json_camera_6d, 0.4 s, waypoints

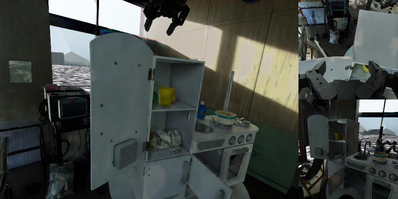R 31 -239 504, -39 55 74, 86 -8 51, 85. Camera 780, 8 -97 -21
{"arm": {"position": [0.031, -0.239, 0.504], "rotation": [-0.337, -0.834, 0.437, 0.855, -0.077, 0.512], "gripper": 0.085}}

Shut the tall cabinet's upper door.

{"arm": {"position": [-0.042, -0.250, 0.528], "rotation": [-0.389, -0.568, 0.725, 0.877, 0.014, 0.481], "gripper": 0.085}}
